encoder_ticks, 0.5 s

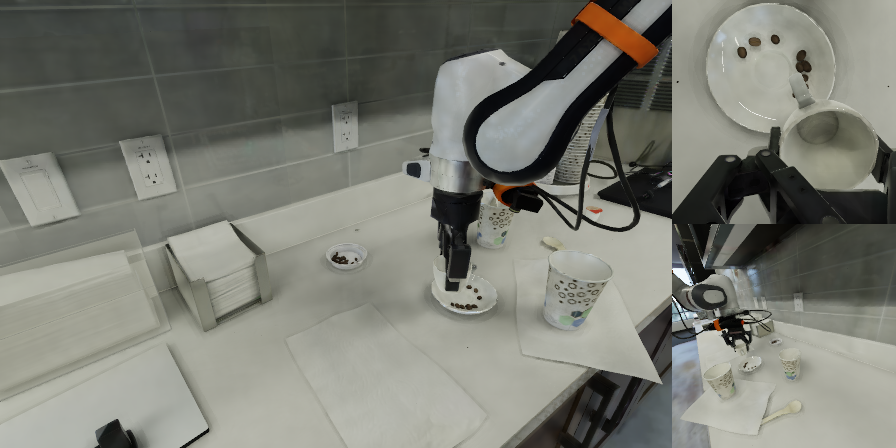R joints 12 6 -4 -139 -2 145 -31, 478 76 84, -1 -1 -100, -67 74 0, 63. Camera 221 532 456, 68 -56 -47, -66 -75 -5
2190,2117,2008,461,2030,3698,1692,63

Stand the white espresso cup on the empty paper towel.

2253,2144,2060,523,2023,3669,1810,23
